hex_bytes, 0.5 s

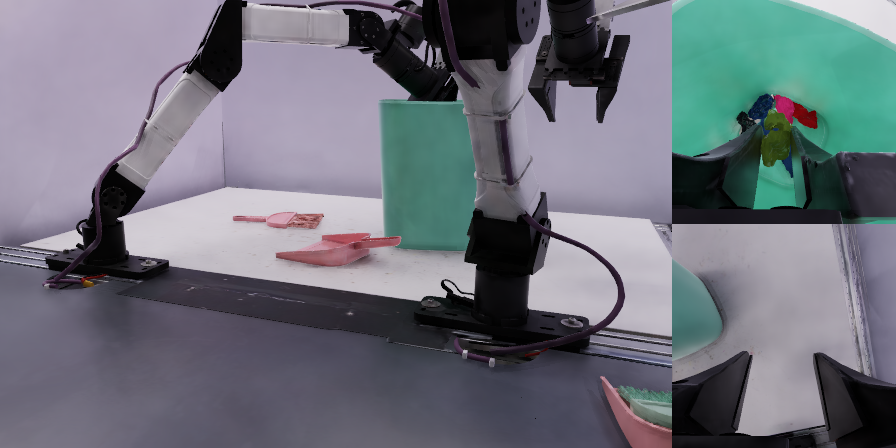R 364 29 883, 41 67 62, 83 0 -55, 60. L 212 72 1082, 77 58 25, 31 -1 -95, 26. Camera 280, 0 23 97, 100 0 0

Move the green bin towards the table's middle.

7EA7F480D8187F780949F7F1800808811806809FFF
